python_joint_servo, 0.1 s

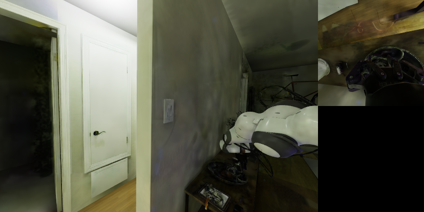R joints -9 71 -49 -85 49 137 -58, 566 438 83, 23 -13 -96, -95 18 -25, 63. Camera -464 345 612, 71 70 -5, 70 -71 2
arm.servo_j([-0.164, 1.247, -0.859, -1.480, 0.848, 2.392, -1.013])
arm.gripper.move(0.063)

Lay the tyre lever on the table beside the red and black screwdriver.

arm.servo_j([-0.149, 1.252, -0.860, -1.507, 0.855, 2.437, -1.040])
arm.gripper.move(0.062)
